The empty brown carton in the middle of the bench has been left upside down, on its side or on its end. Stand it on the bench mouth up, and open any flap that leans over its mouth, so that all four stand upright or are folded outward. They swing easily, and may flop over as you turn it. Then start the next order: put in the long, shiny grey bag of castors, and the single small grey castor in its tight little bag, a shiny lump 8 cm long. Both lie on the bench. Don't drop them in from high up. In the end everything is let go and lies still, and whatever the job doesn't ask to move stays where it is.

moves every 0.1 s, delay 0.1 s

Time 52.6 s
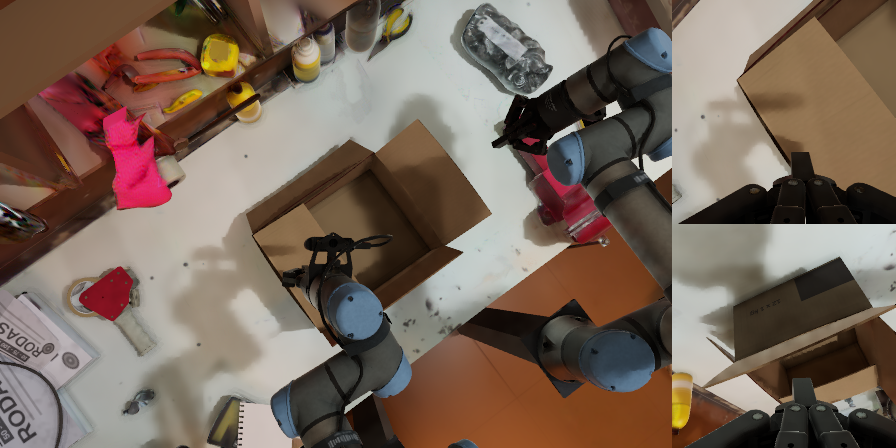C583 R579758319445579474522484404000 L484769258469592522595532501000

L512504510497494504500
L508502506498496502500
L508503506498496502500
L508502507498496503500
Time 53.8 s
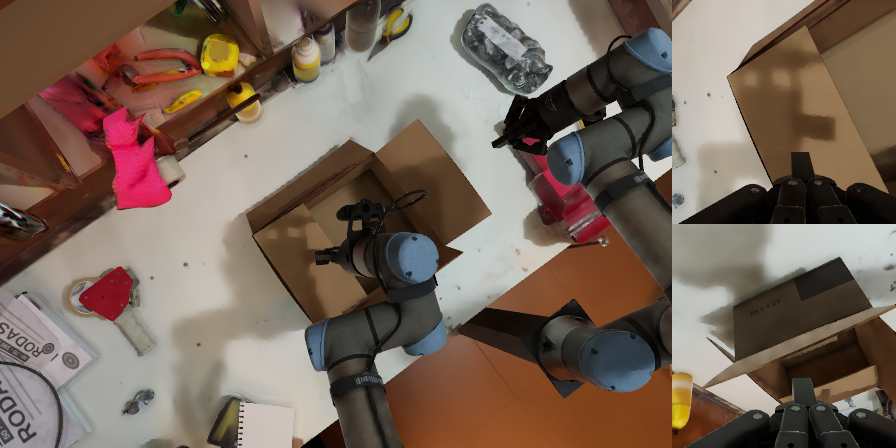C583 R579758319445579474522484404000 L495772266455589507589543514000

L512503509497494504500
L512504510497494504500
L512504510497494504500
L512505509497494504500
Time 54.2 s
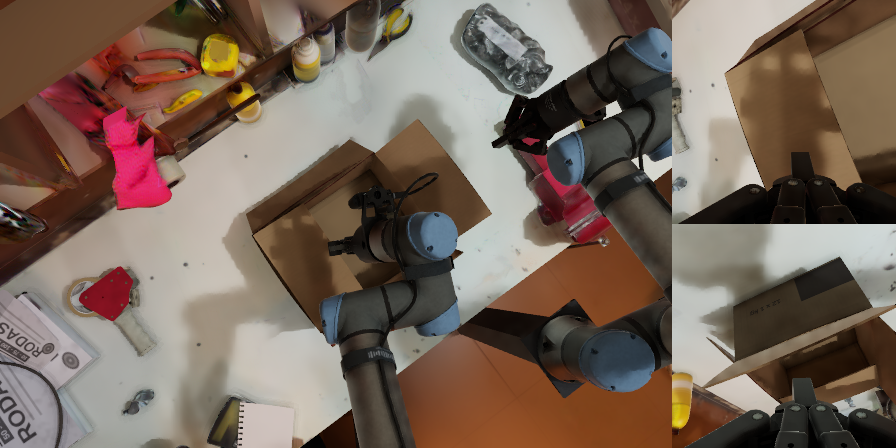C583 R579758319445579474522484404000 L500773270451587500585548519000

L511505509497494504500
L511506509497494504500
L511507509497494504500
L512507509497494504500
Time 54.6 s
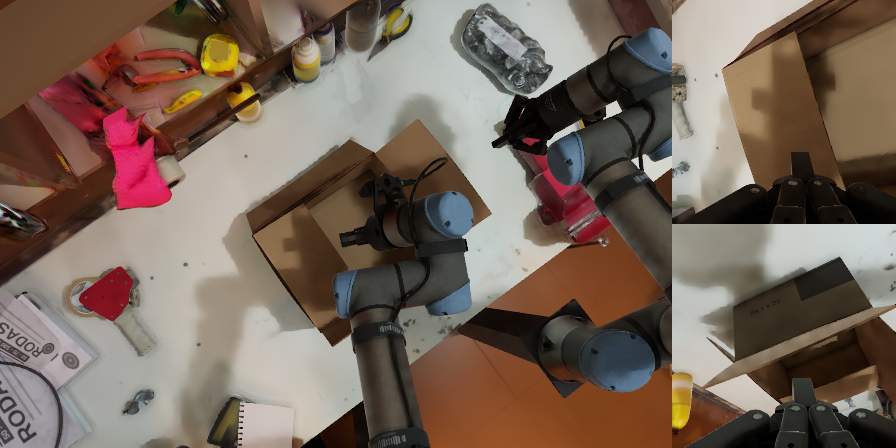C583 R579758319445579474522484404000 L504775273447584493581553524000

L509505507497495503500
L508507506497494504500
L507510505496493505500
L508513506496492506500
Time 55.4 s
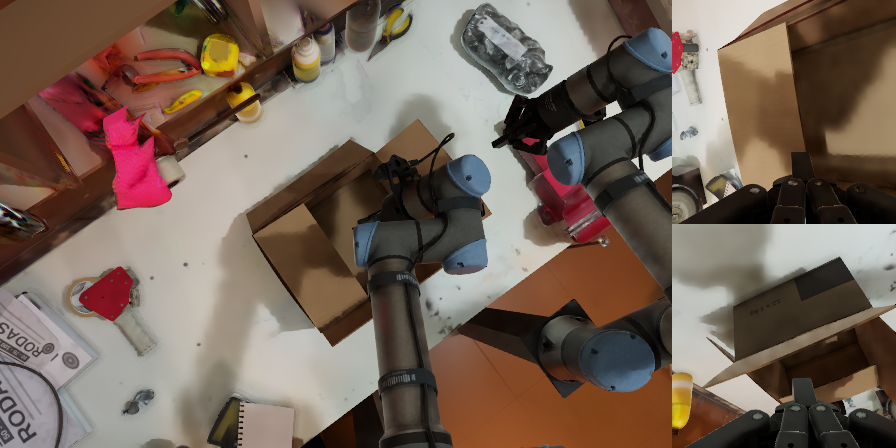C583 R579758319445579474522484404000 L510781278441577477571563531000

L501517502496492506500
L501517501496492505500
L501512501497494504500
L498512499498495503500
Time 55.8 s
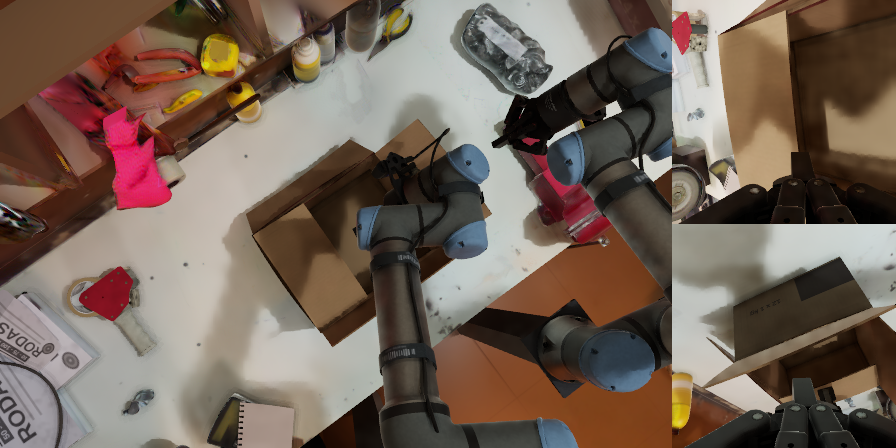C583 R579758319445579474522484404000 L510786278439572468564569534000

L497513498497495504500
L496516497497494505500
L496515498497494504500
L497514498497495503500
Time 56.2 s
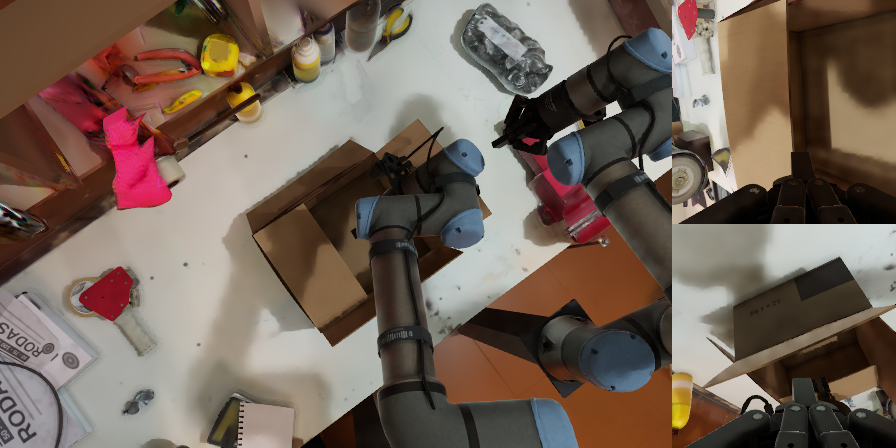C583 R579758319445579474522484404000 L509790277438568462558573536000

L497513499497495503500
L498508499498497502500
L497507499
L497507498
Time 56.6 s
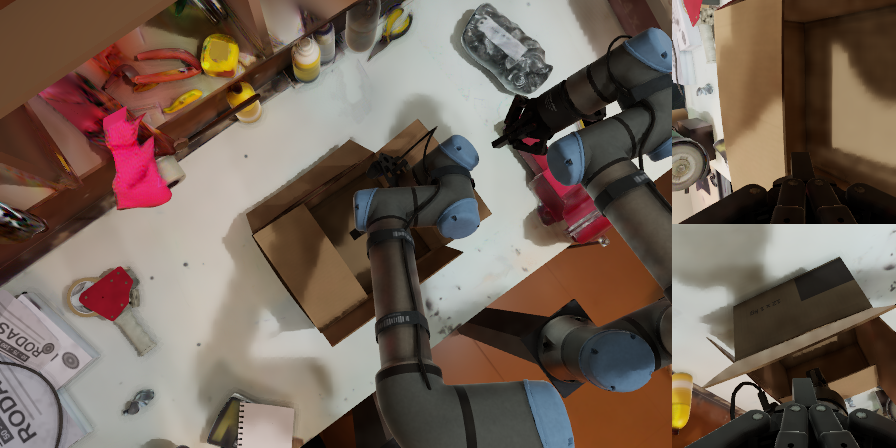C583 R579758319445579474522484404000 L509794277438565457554576537000

L497510498
L497509498
L497508498
L497507498
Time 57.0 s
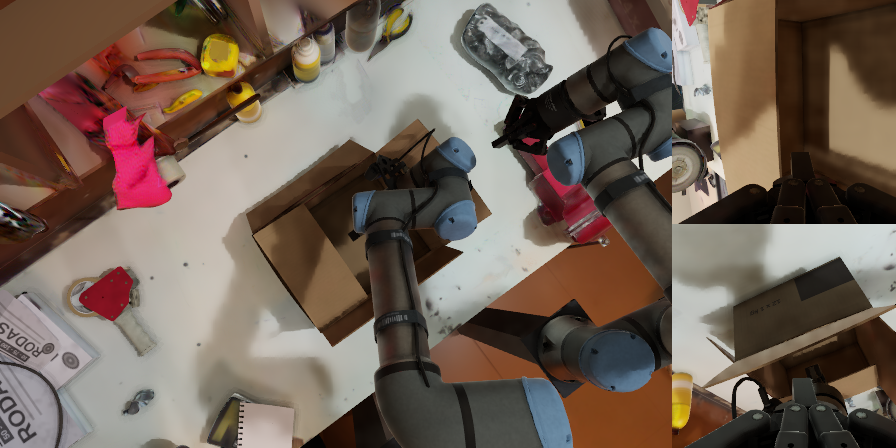C583 R579758319445579474522484404000 L508797276438565457554576537000

L498507499
L498507499
L498506499
L497506498
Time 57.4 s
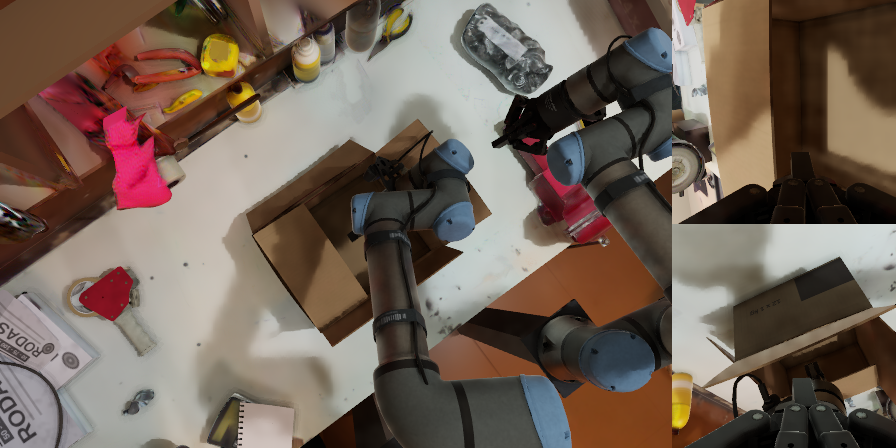C583 R579758319445579474522484404000 L508799276438565457554576537000

L498505498
L498505498
L498504499
L498504499
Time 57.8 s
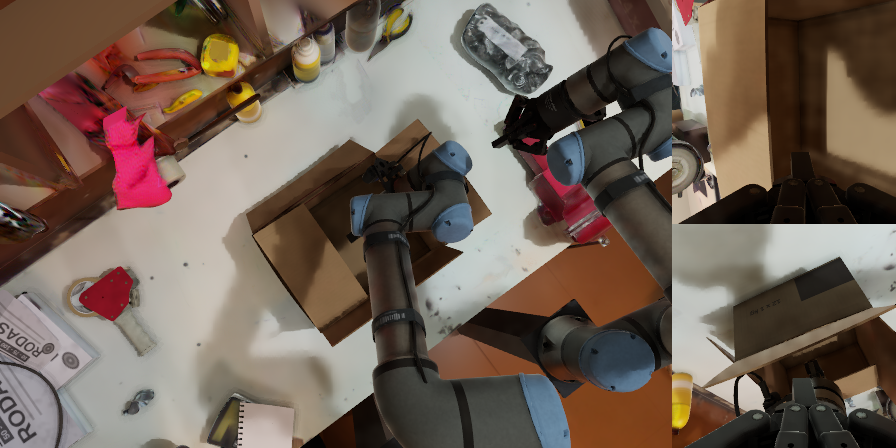C583 R579758319445579474522484404000 L507800276438565457554576537000

L498504499
L499504499
L498504499
L498504499
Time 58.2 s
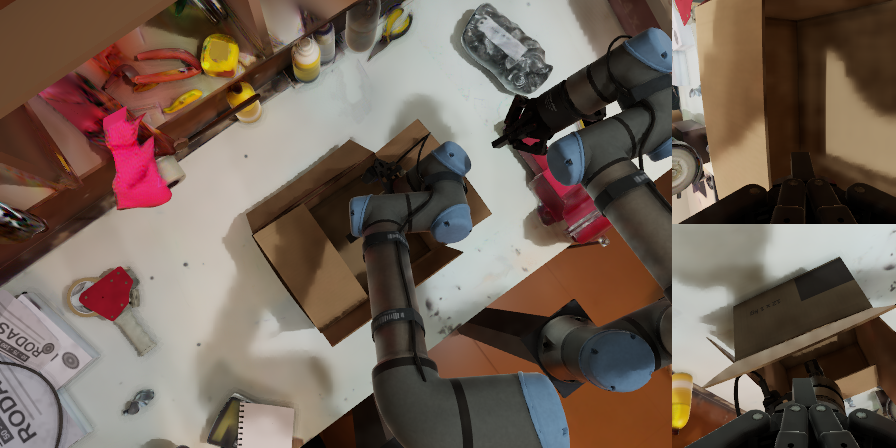C583 R579758319445579474522484404000 L507801276438565457554576537000

L498505499
L499505499
L498504499
L498504499
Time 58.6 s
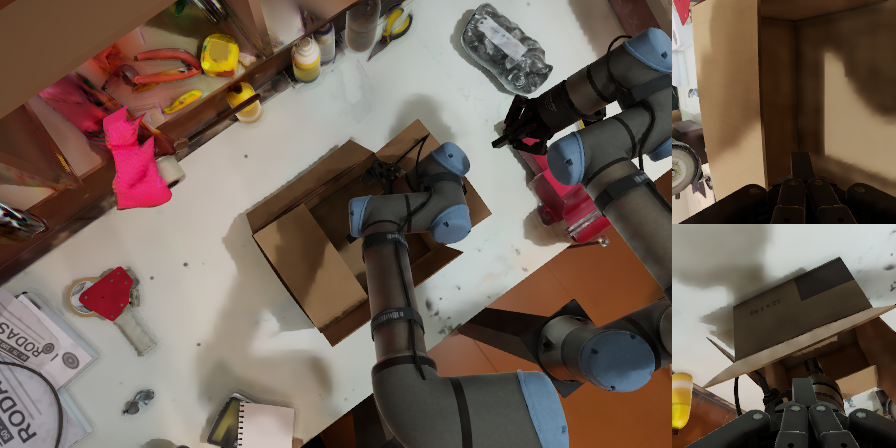C583 R579758319445579474522484404000 L507802275438565457554576537000

L498503499
L499503499
hold
hold
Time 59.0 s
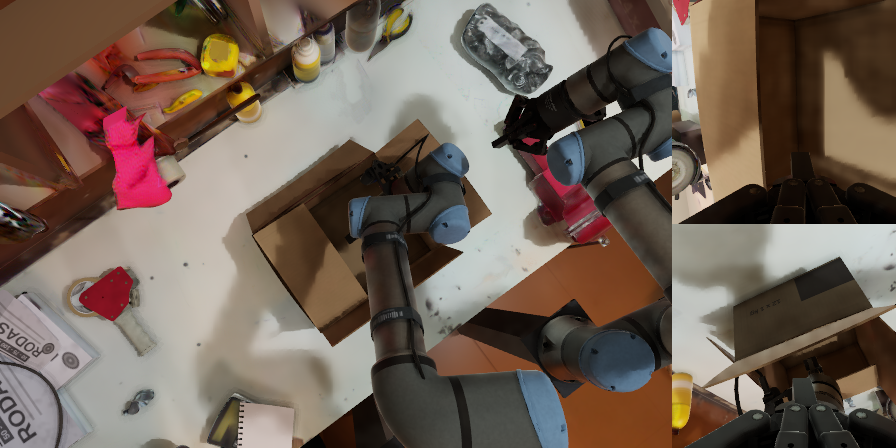C583 R579758319445579474522484404000 L506803275438565457554576537000

hold
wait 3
L496503497
L492507494
L489510492
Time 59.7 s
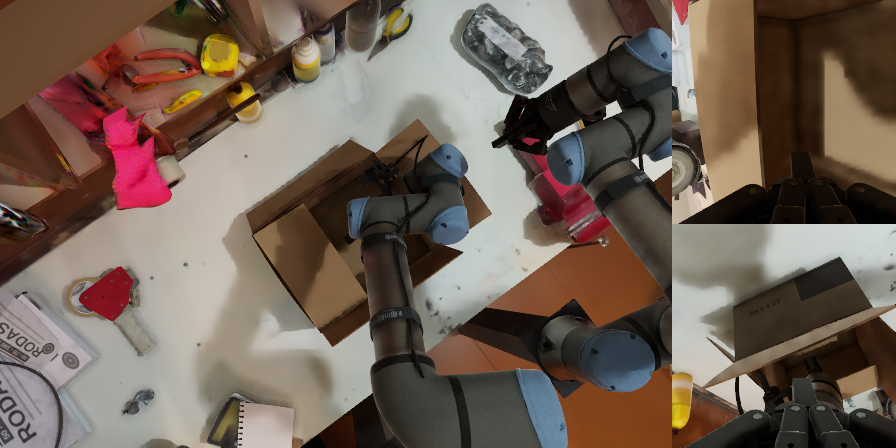C583 R579758319445579474522484404000 L506803275438565457554576537000

L491508494
L491507494
L491508494
L489509493
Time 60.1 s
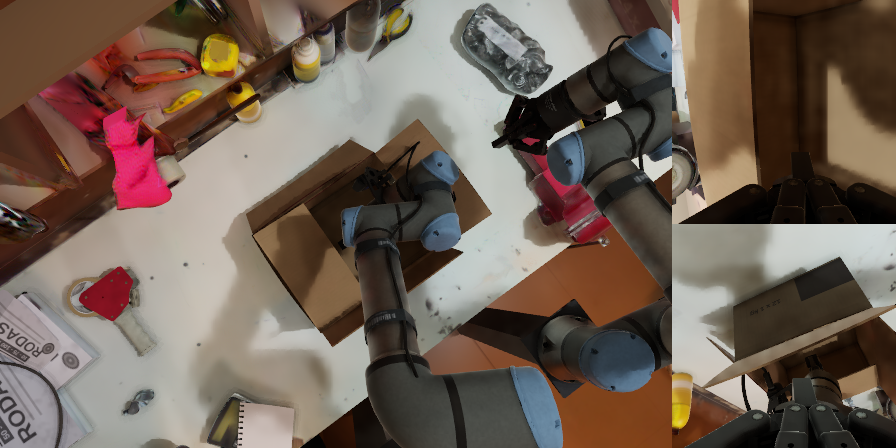C583 R579758319445579474522484404000 L502807272438565457554576536000

L489509494
L491508494
L491484494502500498500
L490460493503500496500
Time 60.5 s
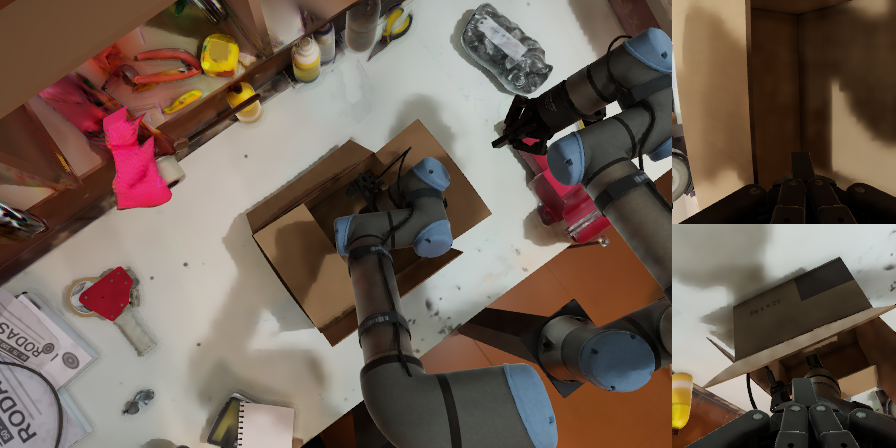C583 R579758319445579474522484404000 L498810270438565457554576537000

L489447493506500492500
L489453493508500489500
L487460491511500485500
L484462489512500483500
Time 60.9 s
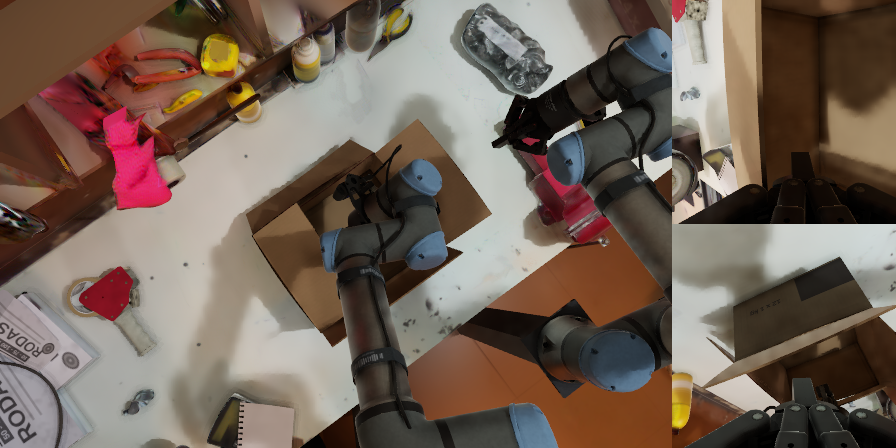C583 R579758319445579474522484404000 L494794267445575462562567542000

L485470489511500484500
L487478491509500487500
L489484493507500490500
L488484493507500490500
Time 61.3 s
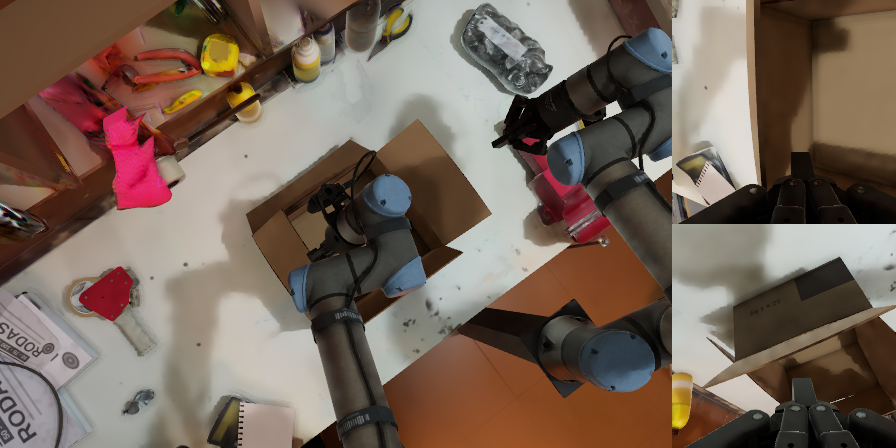C583 R579758319445579474522484404000 L489784263461588472572548549000

L489487493506500491500
L489489492506500492500
L489491492505500493500
L489490492506500493500
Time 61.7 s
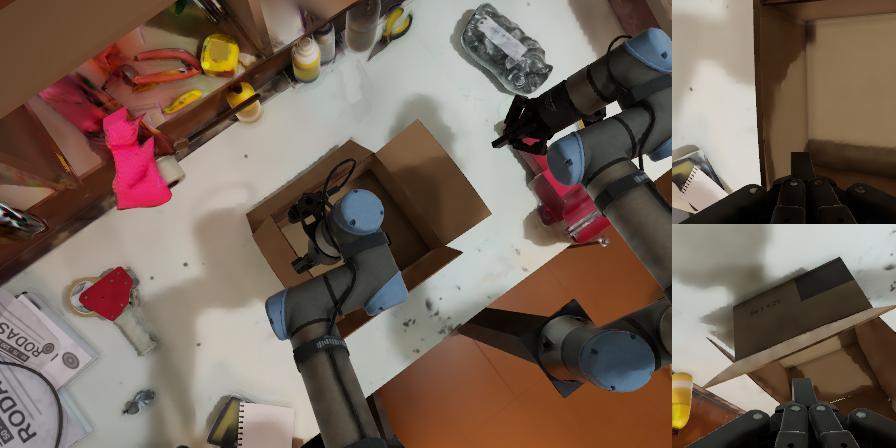C583 R579758319445579474522484404000 L485780260471593479577536552000

L489491493505500493500
L493493495504500495500
L492495495503500496500
L491496493503500496500
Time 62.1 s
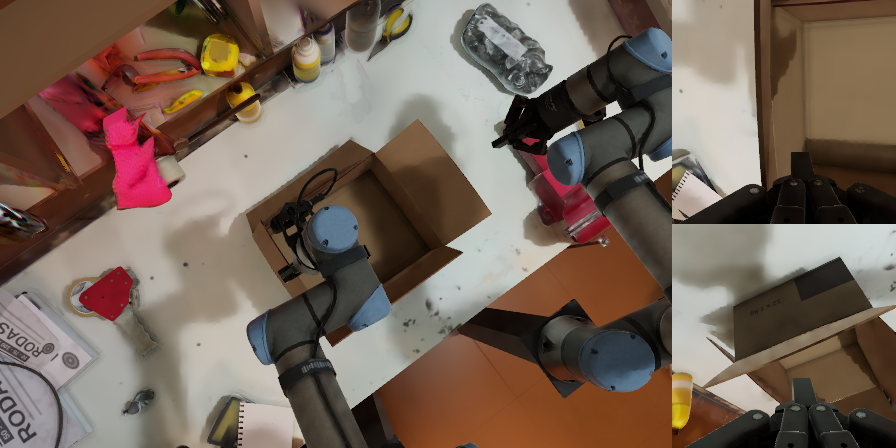C583 R579758319445579474522484404000 L481778258478596484580527554000

L487495491504500495500
L487494491504500495500
L488494492504500495500
L491496494503500496500
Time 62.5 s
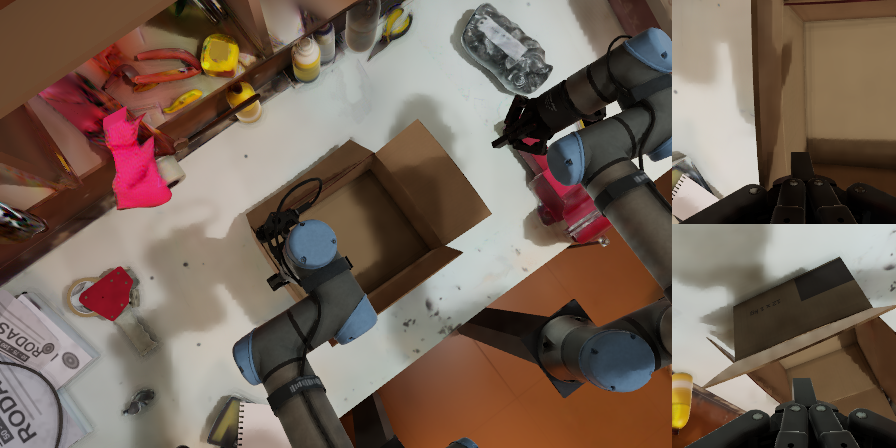C583 R579758319445579474522484404000 L477776255484598488581520555000

L491498494502500497500
L490499493
L487499491502500498500
L487499491
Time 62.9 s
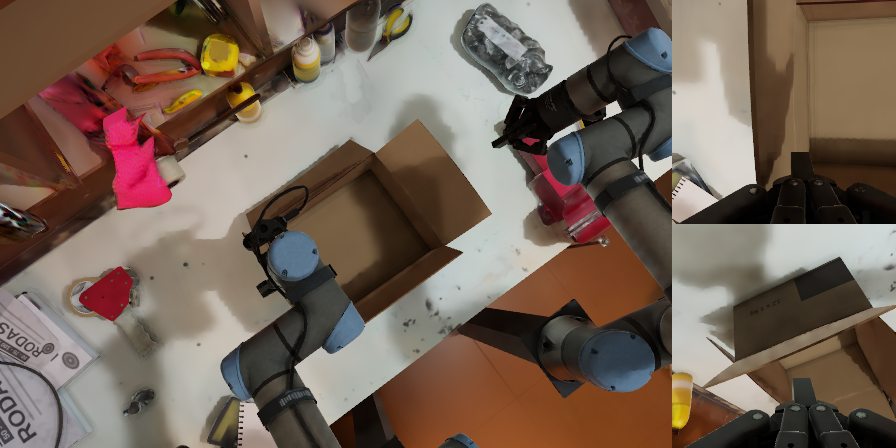C583 R579758319445579474522484404000 L473776252487599490582516556000

L487499491502500498500
L490499494
L489500493
L489501493
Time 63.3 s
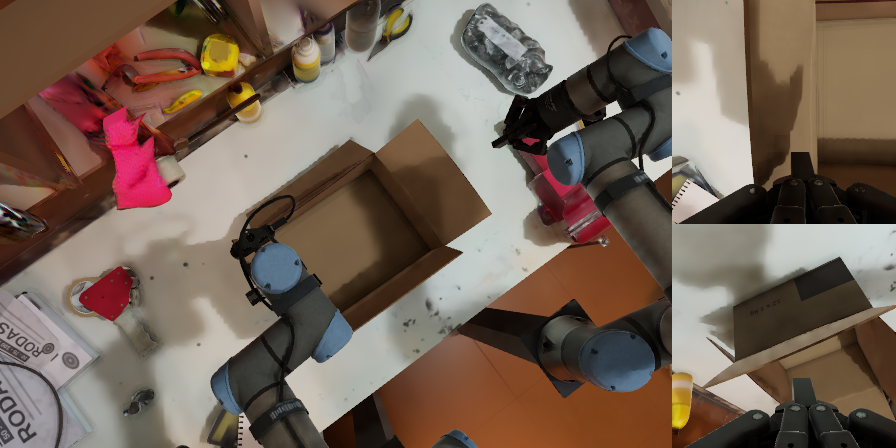C583 R579758319445579474522484404000 L469776249489599492582513556000

L487502491
L491501494
L491502494
L491504494
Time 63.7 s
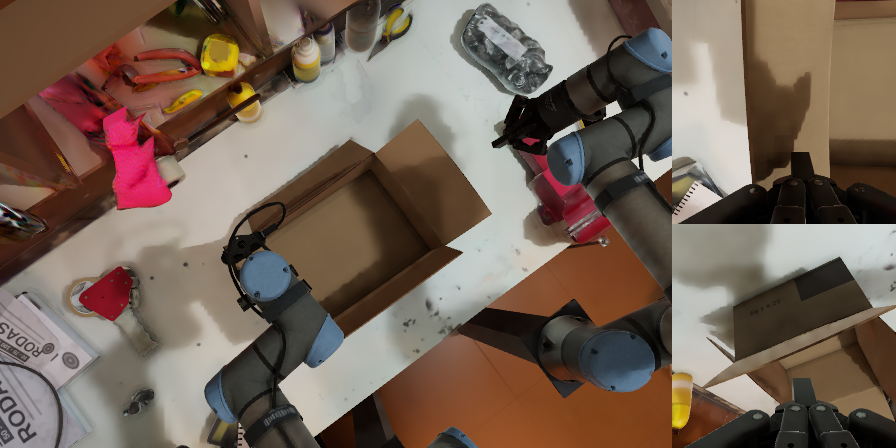C583 R579758319445579474522484404000 L464777246489599492582513556000

L488507492
L488508492
L490507493
L499484500
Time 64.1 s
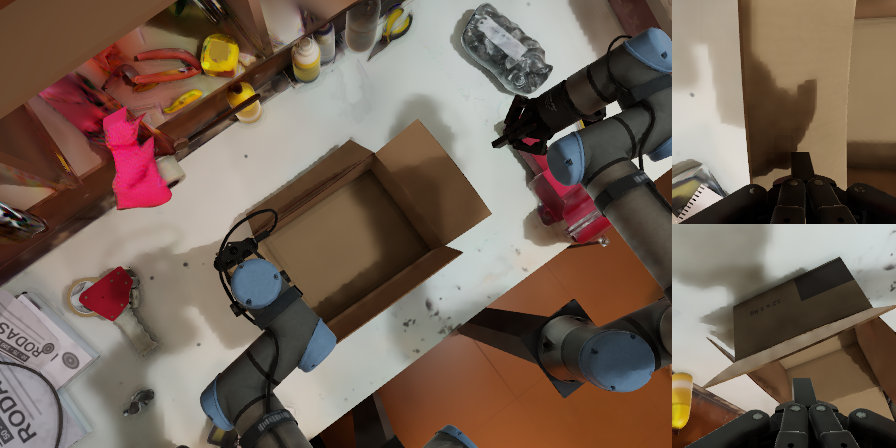C583 R579758319445579474522484404000 L460780244489599492582514556000

L507461505
L510443507
L507444505
L499462499501500500522
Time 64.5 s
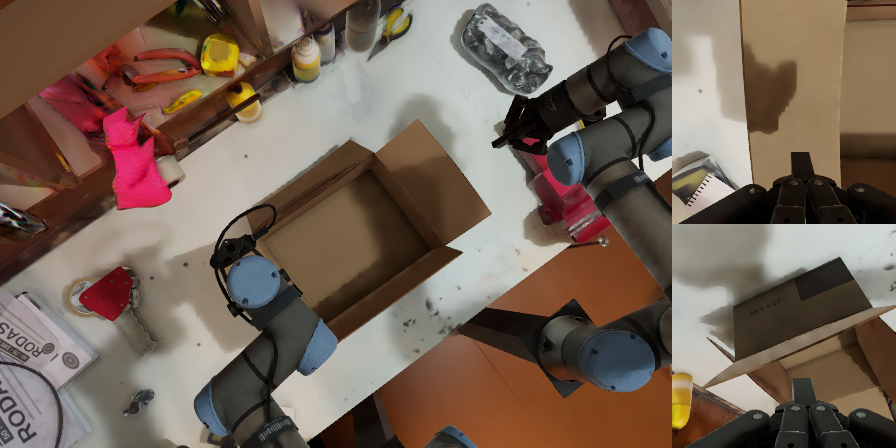C583 R579758319445579474522484404000 L462767244489599492582513556000

L492480495501500500522
L488493490501500500521
L488494491500500500509
L488493491
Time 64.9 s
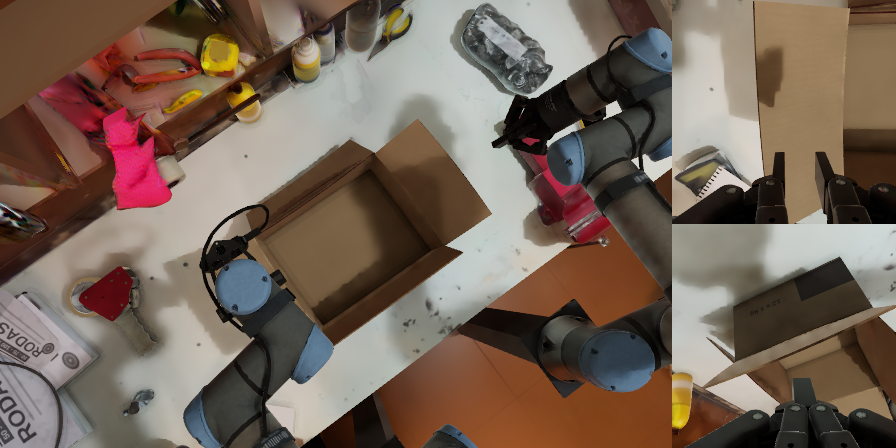C583 R579758319445579474522484404000 L459760243489599493582513556022

L488493491
L488493491
L488494491500500500522
L488495491500500500522
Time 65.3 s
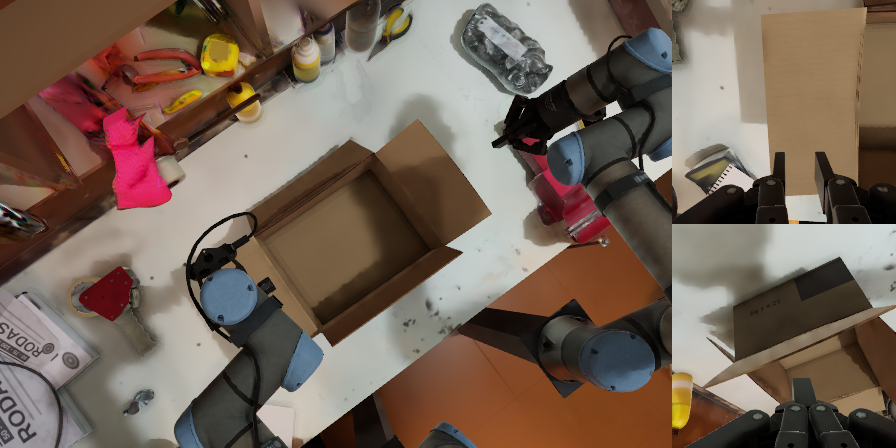C583 R579758319445579474522484404000 L455758239490599492582513556021

L487495490500500500521
L487495490501500500509
L487495490
L487496491
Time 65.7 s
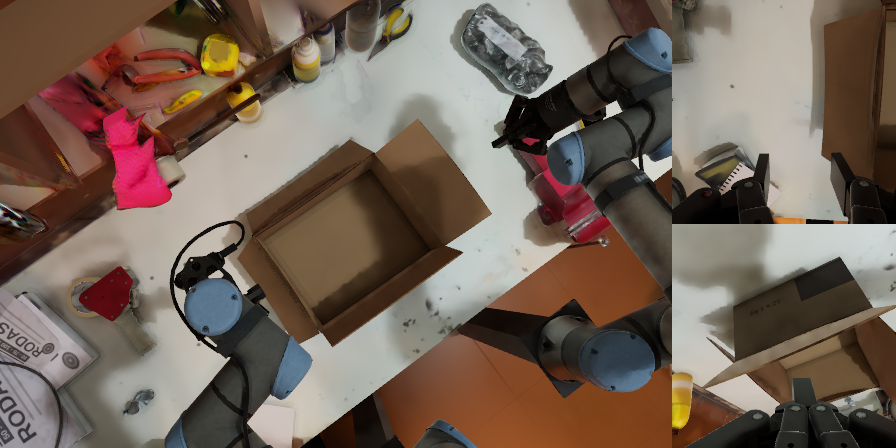C583 R579758319445579474522484404000 L450757235490599492582513556043

L487496491
L488496491
L488496491500500500522
L488496491500500500522
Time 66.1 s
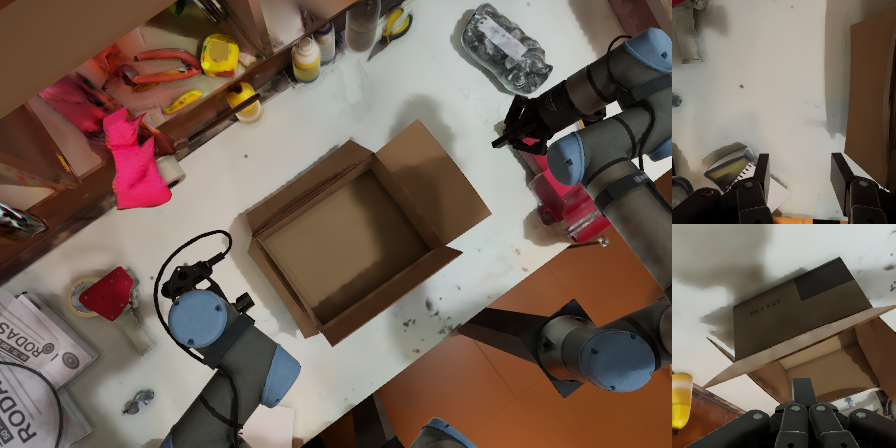C583 R579758319445579474522484404000 L446756232490599492582513556043

L487495491500500500522
L487496490500500500509
L487496490
L487497491
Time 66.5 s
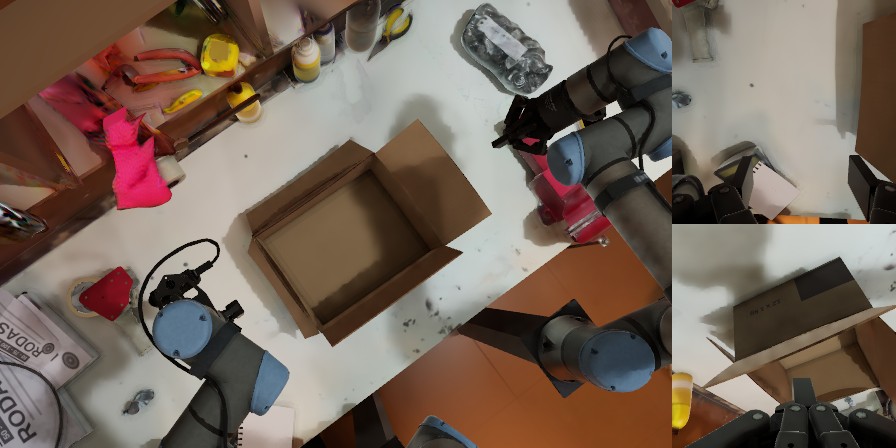C583 R579758319445579474522484404000 L441755228490599492582513556065

L487496491
L488497492
L493497494
L493498496501500500522
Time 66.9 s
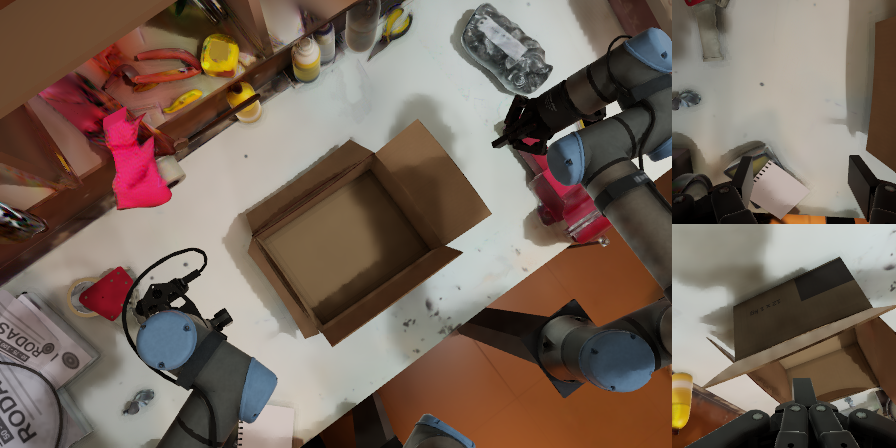C583 R579758319445579474522484404000 L436754225490599492582513556065

L493498495500500500522
L491497494500500501522
L492497494500500501509
L492497495
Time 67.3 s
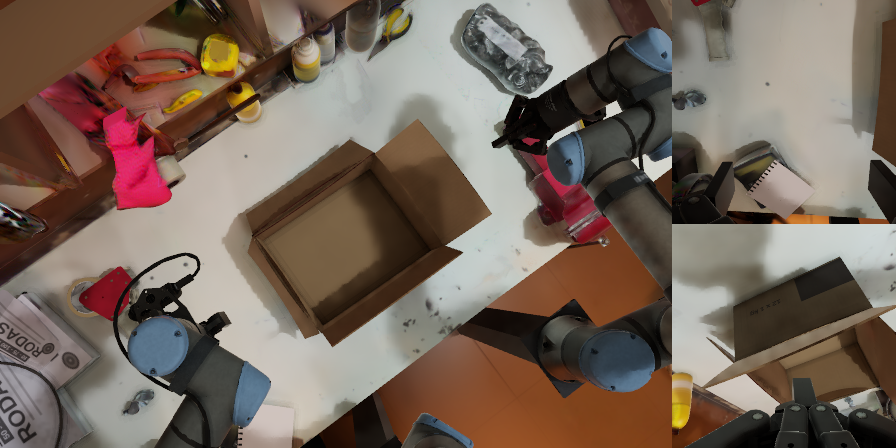C583 R579758319445579474522484404000 L434754223490599492582513556087

L493497495
L494497496
L495498496
L496498497
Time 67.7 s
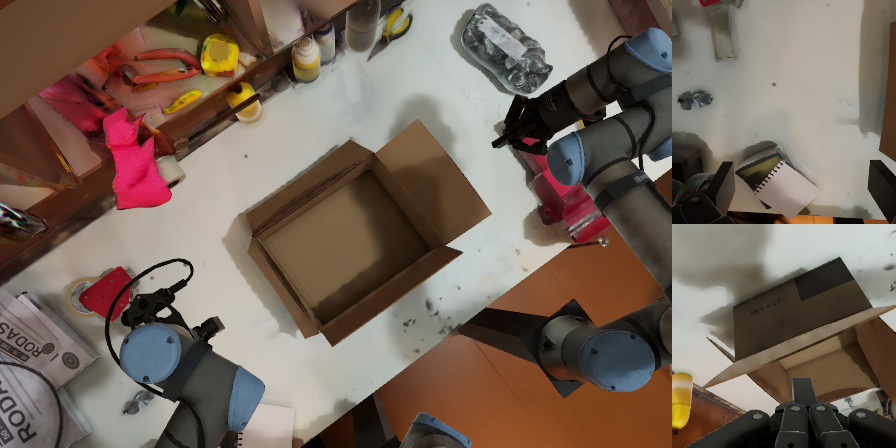C583 R579758319445579474522484404000 L431753221489599492582513556087

L496498497
L496498498
L496498498
L497498498
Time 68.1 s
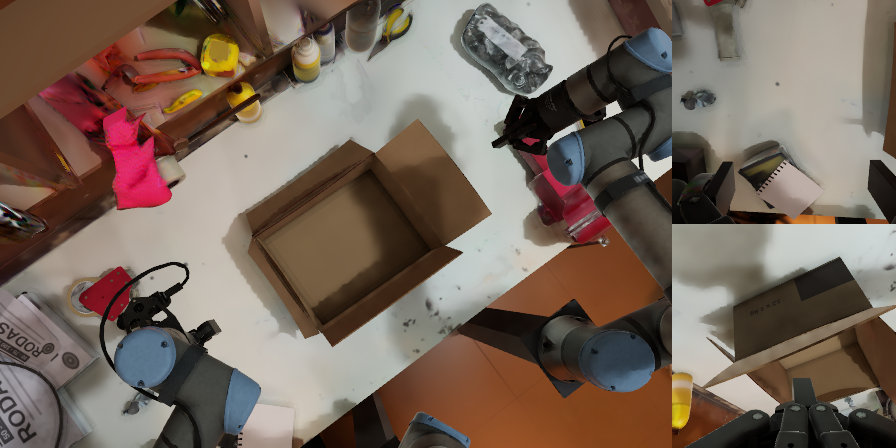C583 R579758319445579474522484404000 L430753220489599492582513556087

L497499498
L498499499
L498498499
L498498499
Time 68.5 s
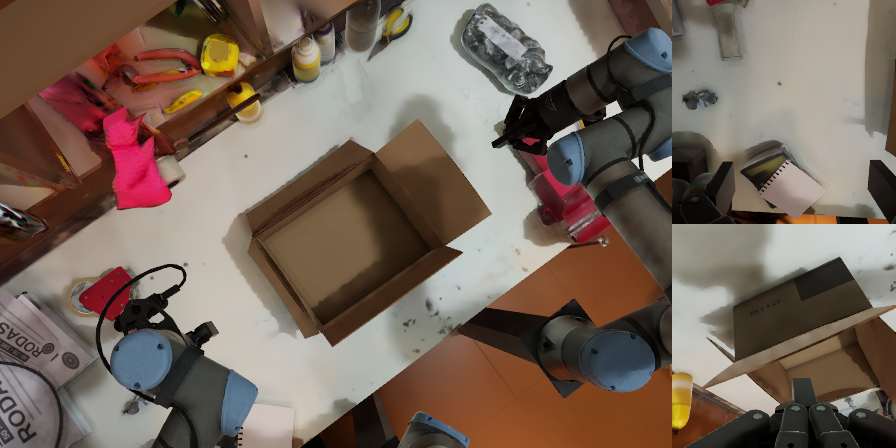C583 R579758319445579474522484404000 L429753219489599492582513556087

L497498499
L498498499
L498498499
L498499499
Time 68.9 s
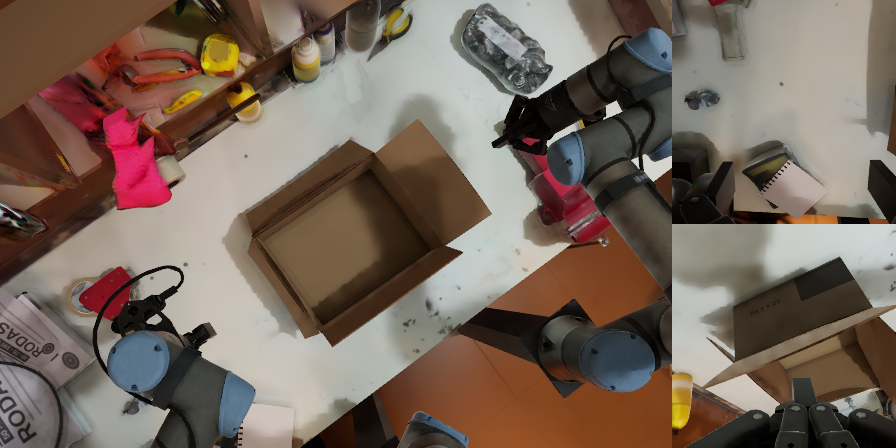C583 R579758319445579474522484404000 L428752219489599492582513556087

L498498499
L497498499
L498498499
L498499499
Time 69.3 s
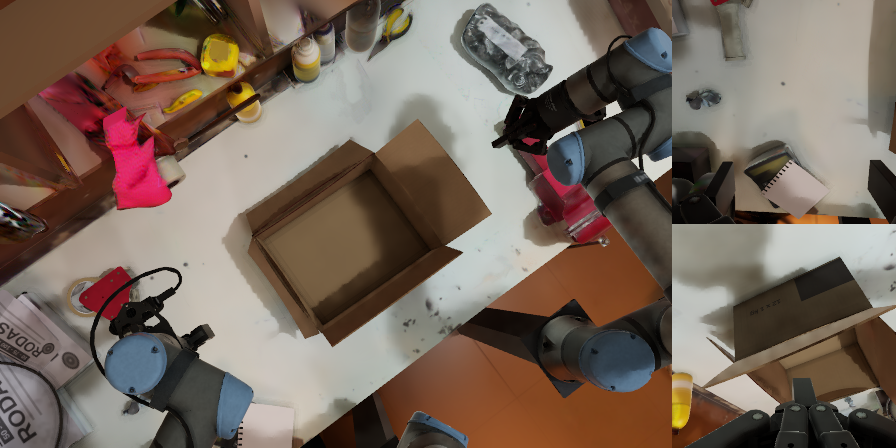C583 R579758319445579474522484404000 L427752218489599492582513556087

hold
hold
hold
hold
R500500500500500500540
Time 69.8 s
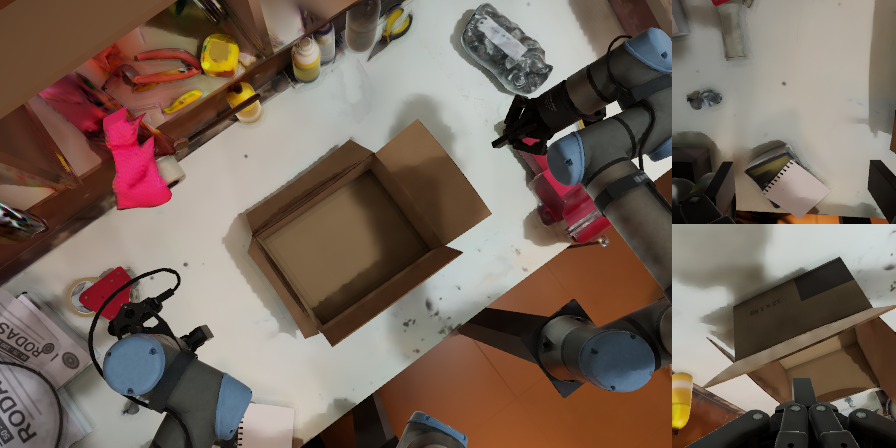C583 R579758319445579474522484404000 L427752218489599492582513556087

R500500500500500500540
R500501500500500500540
R500500500500500500540
R500500500500500500540
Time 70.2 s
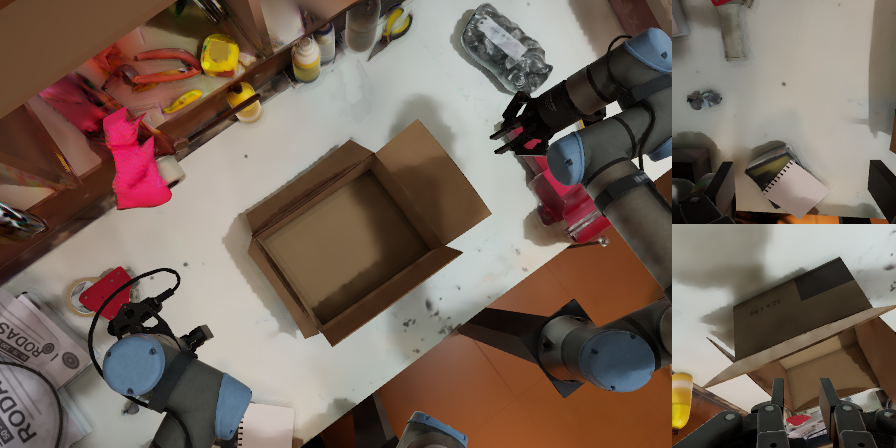C583 R578758319445579474522484404033 L427752218489599492582513556087

R501501499500500500540
R500501500500500500535
R500500500500500500523
R500499500500500500510
